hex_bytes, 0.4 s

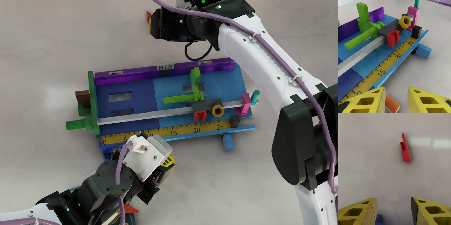R 22 748 532, -41 79 46, 91 35 21, 33. L 17 765 255, 63 39 67, 73 0 -68, 22. Camera 859, 4 91 41, 100 -4 0

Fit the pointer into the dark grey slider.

7C88148E67958E3645A2E8117FF7FF80F8117FEC53
